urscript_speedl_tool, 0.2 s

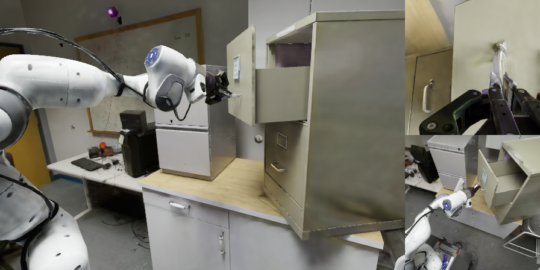R 96 48 851, 67 38 64, 46 -89 4, 12. Camera 590, -1 23 97, 100 5 0

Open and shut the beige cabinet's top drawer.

speedl(in_tool([-0.067, 0.070, 0.085, -0.01, 0.01, 0.02]), a=5)
rq_move(254)
